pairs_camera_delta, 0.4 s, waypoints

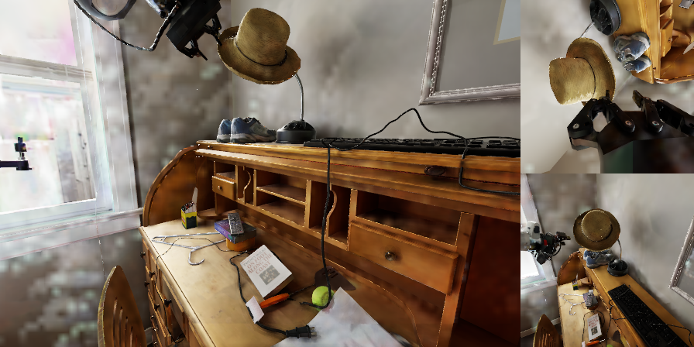R -147 -372 636, 33 10 94, -76 62 20, 53. Camera 458, 1 -98 -18

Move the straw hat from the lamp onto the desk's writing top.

position x=+4 y=-7 z=-1 rotation rx=+0.2 ry=-0.1 rz=-1.1 grip=-1
